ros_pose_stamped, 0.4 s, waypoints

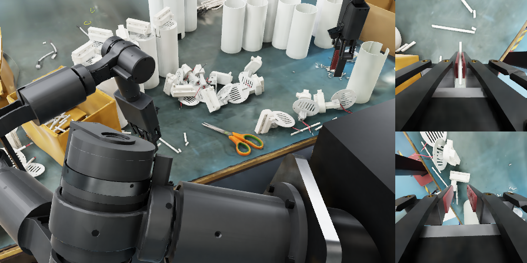R 490 -385 153, -3 2 -100, 92 -40 -4, 31. L 496 231 57, 10 -18 -98, -88 -47 -1, 5. Camera -212 421 817, 65 -30 -69, -42 -91 0
right_pose: {position: {x: 0.4898, y: -0.3846, z: 0.1527}, orientation: {x: -0.836, y: -0.548, z: 0.007, w: 0.017}}
right_gripper: {position: 0.0308}
left_pose: {position: {x: 0.4964, y: 0.2311, z: 0.0574}, orientation: {x: 0.854, y: -0.511, z: 0.090, w: 0.050}}
left_gripper: {position: 0.0054}

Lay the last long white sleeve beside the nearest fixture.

right_pose: {position: {x: 0.4898, y: -0.3847, z: 0.1527}, orientation: {x: -0.836, y: -0.548, z: 0.007, w: 0.017}}
right_gripper: {position: 0.0322}
left_pose: {position: {x: 0.4674, y: 0.0951, z: 0.0619}, orientation: {x: 0.805, y: -0.579, z: 0.130, w: -0.014}}
left_gripper: {position: 0.0000}
